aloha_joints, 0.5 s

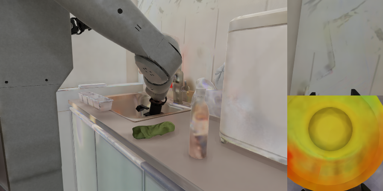R joints -48 -24 83 72 11 -23 61, 531 28 642, -8 19 -98, 92 39 0, 41. L joints -21 23 15 -150 35 18 -27, 417 347 1220, 93 21 30, 17 -97 16, 30. Camera -10 -785 1002, 51 84 -18, 85 -52 0
[-0.375, 0.400, 0.270, -2.625, 0.618, 0.319, -0.466, 0.33, -0.837, -0.417, 1.447, 1.262, 0.197, -0.403, 1.060, 0.46]

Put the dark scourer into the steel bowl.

[-0.375, 0.400, 0.270, -2.625, 0.618, 0.319, -0.466, 0.33, -0.834, -0.406, 1.448, 1.248, 0.199, -0.409, 1.055, 0.60]
